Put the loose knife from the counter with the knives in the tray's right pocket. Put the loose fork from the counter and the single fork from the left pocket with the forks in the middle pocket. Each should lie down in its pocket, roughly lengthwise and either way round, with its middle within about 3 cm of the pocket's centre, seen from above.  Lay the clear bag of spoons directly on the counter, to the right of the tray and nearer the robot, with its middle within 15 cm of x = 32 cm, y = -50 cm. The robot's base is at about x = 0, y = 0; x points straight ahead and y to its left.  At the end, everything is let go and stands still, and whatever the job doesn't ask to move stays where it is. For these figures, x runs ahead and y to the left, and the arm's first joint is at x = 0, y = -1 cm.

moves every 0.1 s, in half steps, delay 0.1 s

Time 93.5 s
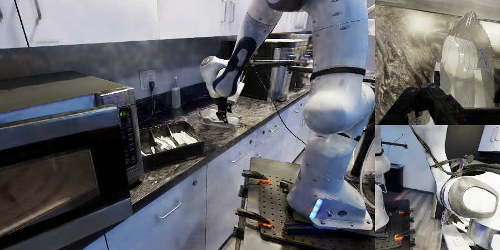C524 R554611512538588528454544423059e576477417

R503506529509502503490
R503506527509502503490
R503506527509502503490
R504506524509502503490
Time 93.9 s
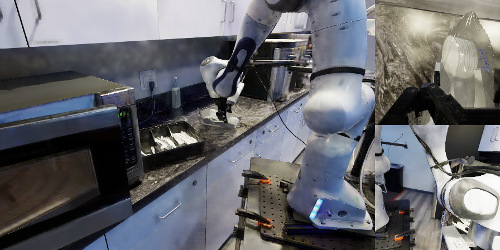C524 R554611513538588528454544423059e576478417

R504506521508502502490
R502504513
R500504507
R498504501
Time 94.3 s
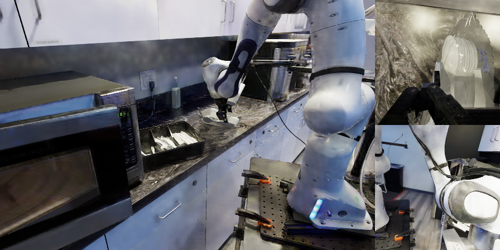C524 R555612516538587531453547425059e576478418

R499504498
R498504497
R498502497
R498502497
R498502497
R498502497
R498502497
R498502497
R498502497
R498502497
R498502497
R501502497
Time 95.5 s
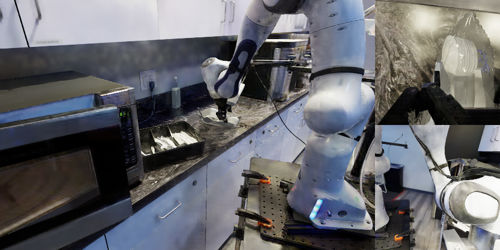C524 R554612516538587531453547426059e576479418

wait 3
R501502497498500501529
R501502497498500501529
R501502497498500501529
R502498499500502500521
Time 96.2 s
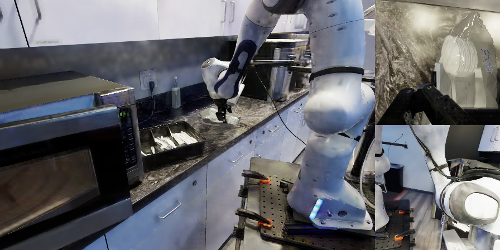C524 R554613516537587531453547425071e575479419

R503492501500502500512
R501486502
R501486502
R501486502
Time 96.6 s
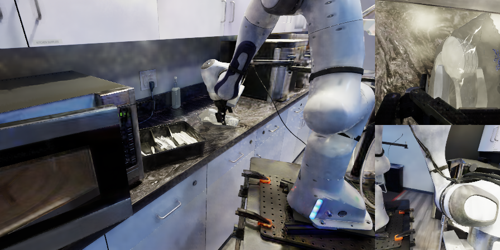C524 R554614515537587531453547425088e575479419

R503488501
R503492501
R504494499
R506498498
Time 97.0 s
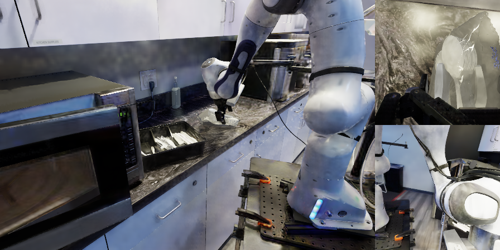C524 R554612516537588531452547426088e575479418

R506500498
R495476489
R484450479
R468424471
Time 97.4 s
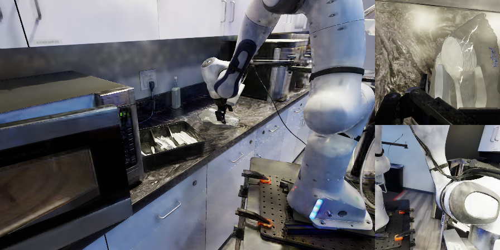C524 R554611516537587531452547426088e576478417

R456406462
R440410449497498502500
R427420438494498506500
R421450432491500511490
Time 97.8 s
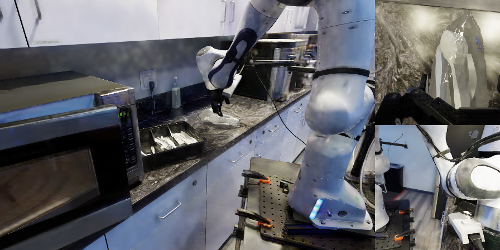C524 R547599511537588530450546426088e579474411

R421478432489500512490
R427496438489502512493
R427508441487502513494
R425510442488502515494
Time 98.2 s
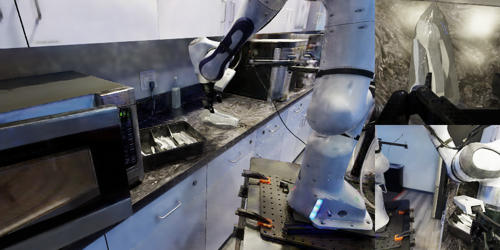C524 R535593502531592526446539425077e580472406

R425508444488502515494
R421506447490502514494
R420504448491502516493
R419504451491504516495
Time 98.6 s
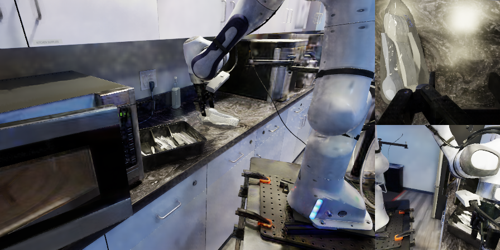C524 R524595493524595519441530425067e579472405

R417504452491504516493
R416504453492504517494
R415504456492504517495
R412506455492506517493
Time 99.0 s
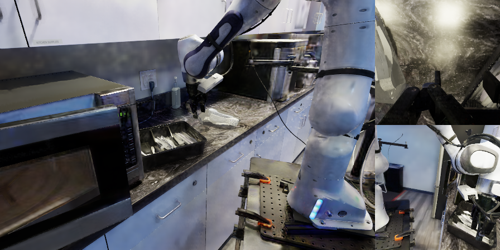C524 R512595484516598513438521424058e577472403

R409508457491506518493
R410512459492506517500
R407514461493506519494
R404518461493506519494
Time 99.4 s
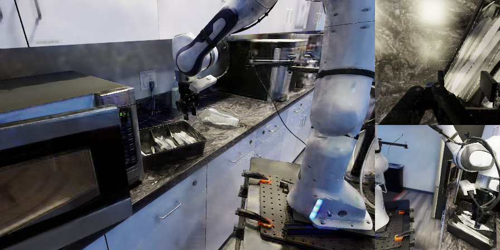C524 R501594475508599507435511425050e576472402

R405520462493508519495
R402520462493508519493
R401520463492508520493
R404520463493508519493
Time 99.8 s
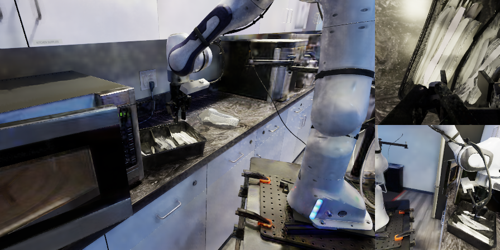C524 R489595467500600502433501426041e574473402

R404524463492510520493
R402528462492510520493
R404530463490510521495
R407534466491508518500
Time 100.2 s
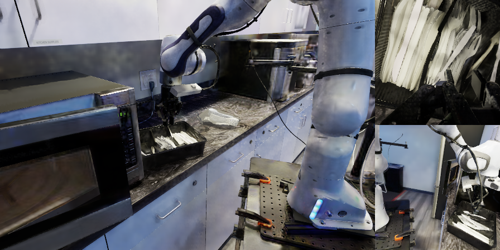C524 R477596459490599496431491428030e571474403

R415536470492508517500
R424536476496506515500
R442532488498504511500
R450530493498504508500
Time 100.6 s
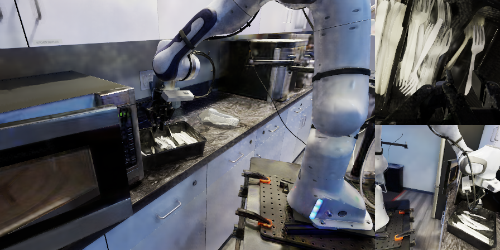C524 R467599452483598492430482431030e567476404

R455530497498504508500
R455528497497504509500
R457528497498504508500
R461528499498504508500
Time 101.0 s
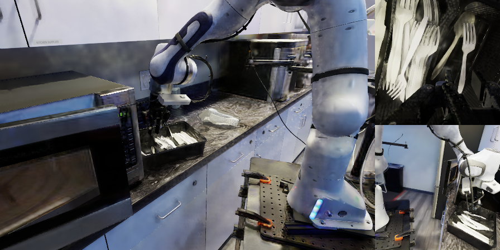C524 R463601450480597490429479432030e564478405

R464526500500502507500
R467524501500502507500
R467524501501502509500
R468522502500502507500
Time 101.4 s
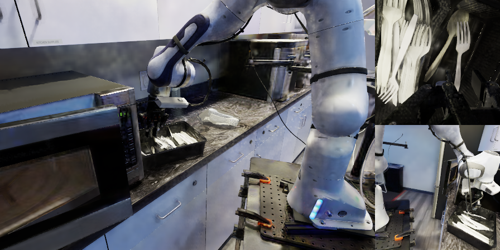C524 R460603448478597489429476434030e563479406

R474520505502502506500
R478518507
R479516509
R481514508
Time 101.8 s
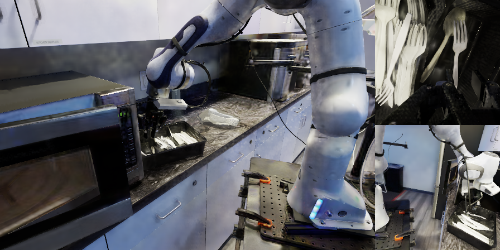C524 R459604448477597489429475434030e562479407

R481514508
R486512507
R489510505
R493506504
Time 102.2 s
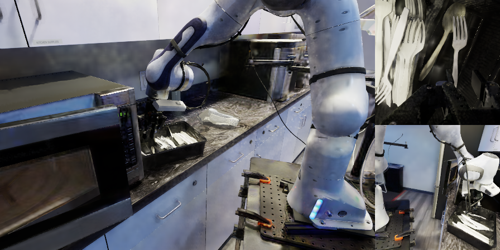C524 R457605448475596490429475434030e561480407

R497500502
hold
R502496499
R503496498
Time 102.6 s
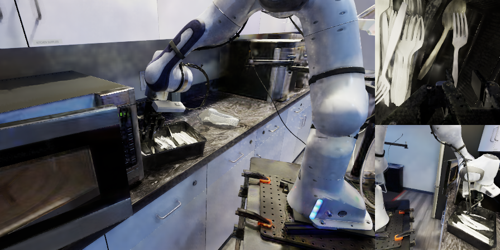C524 R456606449475596490429475434030e560481408

R503498498
R503498498
R503498498
R503498498
R504498499
R504498499
R504498499
R504498499
R504498499
R504498499
R504498499
R504498499
R504498499
R506500498
R506500498
R506502498
R504500499
hold
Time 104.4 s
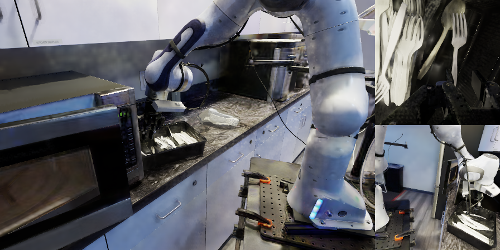C524 R457606449475596490429475434030e560481408

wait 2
R499506498
R496512498
R496516498500502500500
R492520498
R487522499500504500500
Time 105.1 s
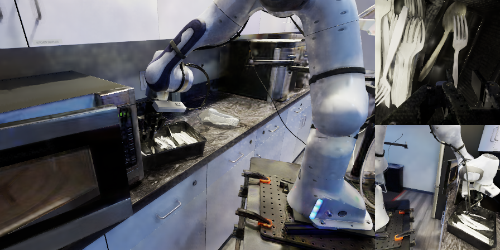C524 R457606448475596490429475434030e561480408

R484524498
R480528499
R478530500501506502500
R477530501501506502500
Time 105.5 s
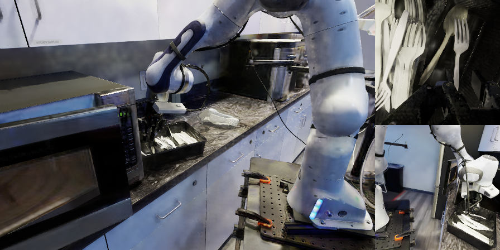C524 R458608447476596489429475434030e560481408

R475530502502506503500
R473530503502506503500
R473530503502506503500
R473530503501506502500
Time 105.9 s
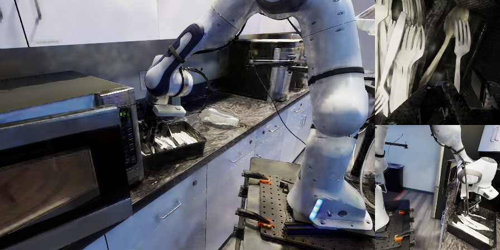C524 R457610447476596489429475435030e559482409

R473530503501506502500
R472528504502506503500
R470530506502506503500
R470530506502506503500
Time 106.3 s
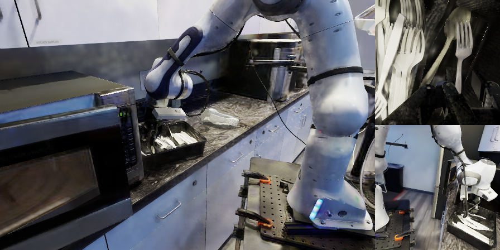C524 R457613446476597489428475435030e558483409

R470530506501506502500
R470530506501506502500
R467530505502506503500
R467528508502506503500
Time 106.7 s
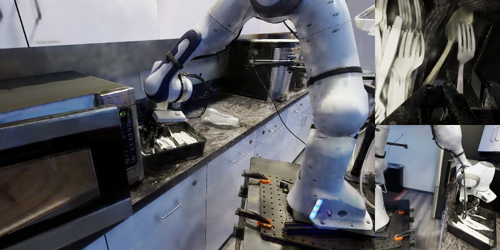C524 R457616446476597489428475435030e556484410

R466530506502506503500
R466530506
R466530506
R467528508
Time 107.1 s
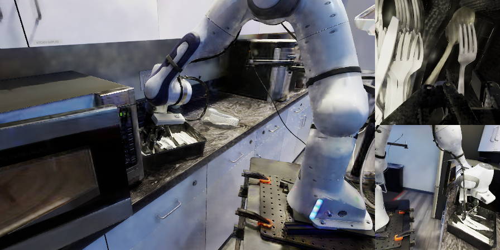C524 R456618446476597489428475435030e555485411

R467528508
R467526508
R467526508
R468522509
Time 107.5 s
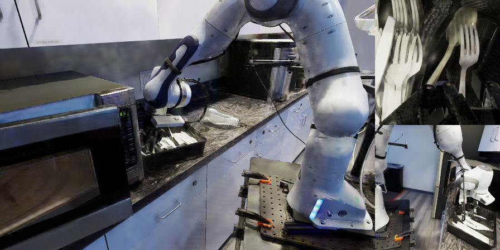C524 R456620445476597489428475435030e554486411

R469518508
R469516508
R471514507
R472514509
